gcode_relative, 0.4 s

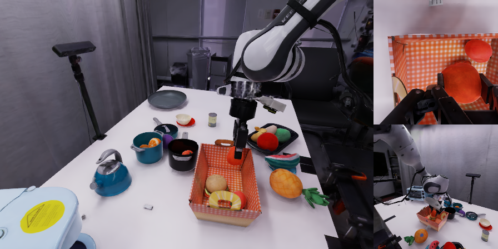R 523 5 136, -3 30 -95, -15 94 30, 47. Camera 518 512 525, 27 -81 -51, -95 -32 0

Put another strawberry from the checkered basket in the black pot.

G91 G1 X49.2 Y-7.8 Z2.4 A-6.4 B-3.6 C0.0 S6.7
